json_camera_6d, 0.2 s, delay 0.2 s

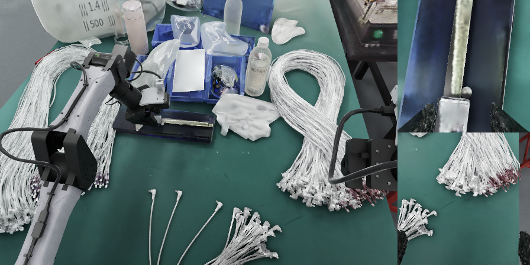R 277 57 456, 7 15 99, 99 8 -9, 94. L -129 -45 878, 51 47 72, -3 85 -53, 47. Camera 716, 0 -62 -79
{"right": {"position": [0.277, 0.057, 0.456], "rotation": [0.093, -0.985, 0.143, 0.993, 0.081, -0.087], "gripper": 0.094}, "left": {"position": [-0.129, -0.045, 0.878], "rotation": [0.858, -0.248, -0.450, -0.031, 0.850, -0.526], "gripper": 0.047}}

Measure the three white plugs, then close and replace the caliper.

{"right": {"position": [0.277, 0.057, 0.456], "rotation": [0.093, -0.985, 0.143, 0.993, 0.081, -0.087], "gripper": 0.094}, "left": {"position": [-0.133, -0.031, 0.881], "rotation": [0.869, -0.293, -0.399, -0.002, 0.803, -0.596], "gripper": 0.035}}
